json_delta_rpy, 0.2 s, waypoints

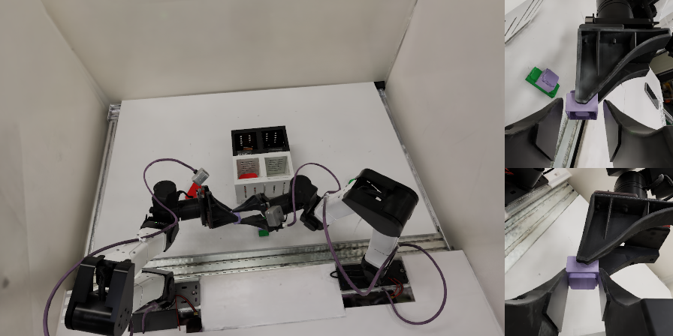R 171 71 140, -27 96 -1, 70 20 69, 31. L 182 91 142, 15 -98 -15, -65 -21 73, 47. Camera -184 49 966, 53 -3 -85, -10 -100 -2

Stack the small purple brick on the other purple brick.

{"right": {"position": {"x": 0.9, "y": -1.0, "z": 3.0}, "rotation": {"roll": 0.6, "pitch": -0.7, "yaw": -0.3}, "grip": 0.23}, "left": {"position": {"x": 0.8, "y": 0.0, "z": 2.8}, "rotation": {"roll": -0.2, "pitch": -0.7, "yaw": -0.5}, "grip": 0.55}}
